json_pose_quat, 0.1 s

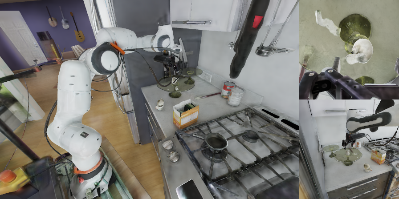R 745 106 204, 20 -1 -98, 7 100 0, 86. Camera 50 -480 589, 50 66 -56, 75 -65 -10
{"arm": {"position": [0.745, 0.106, 0.204], "rotation": [0.102, 0.036, 0.994, -0.002], "gripper": 0.086}}

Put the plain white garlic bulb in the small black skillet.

{"arm": {"position": [0.749, 0.107, 0.202], "rotation": [0.103, 0.040, 0.994, -0.003]}}
